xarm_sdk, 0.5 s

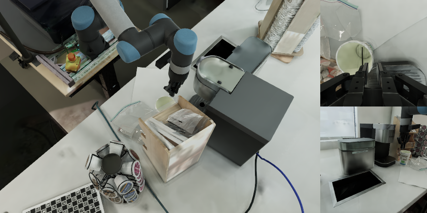R 618 -34 176, -1 -12 -99, 0 99 -12, 16. Camera 935 -486 1105, -30 35 -89, 75 66 1
arm.set_servo_cartesian([618.1, -33.9, 175.6, -173.0, -0.4, 179.8])
arm.set_gripper_position(165)

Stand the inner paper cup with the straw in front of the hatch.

arm.set_servo_cartesian([615.7, -40.1, 124.7, -173.0, -0.4, 179.8])
arm.set_gripper_position(164)
